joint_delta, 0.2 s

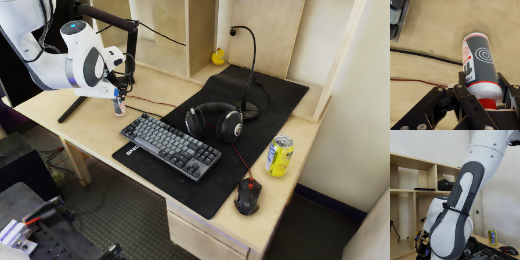R joints 22 31 1 -125 -11 181 8, 594 281 80, 37 18 -91, -42 91 0, 42. Camera 76 -456 624, 62 44 -64, 58 -82 -1

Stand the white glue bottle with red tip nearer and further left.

R512522487520498516503541
